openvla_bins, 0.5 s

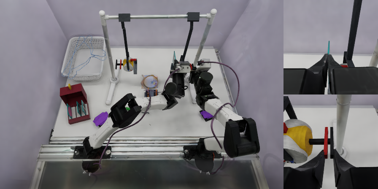R 297 -133 955, 0 -77 64, 100 -1 -2, 17. L 179 -174 864, -1 -98 19, 100 -1 -4, 3. Camera 956, 0 -50 -87

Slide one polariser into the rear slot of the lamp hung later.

128 128 128 128 128 128 0 132 129 137 126 126 130 0
